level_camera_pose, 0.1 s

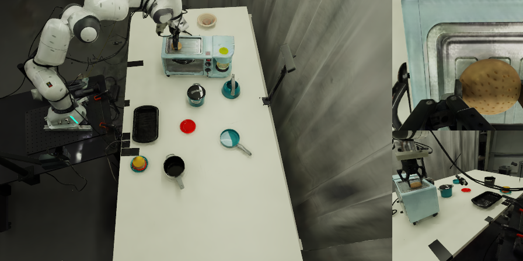R -129 1192 1192, -2 100 -1, 4 2 100, 61. Camera 1403, -1 89 45, 100 1 0
R468798548498600499504502600061

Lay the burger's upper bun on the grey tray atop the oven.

R470799549500600500503500600021
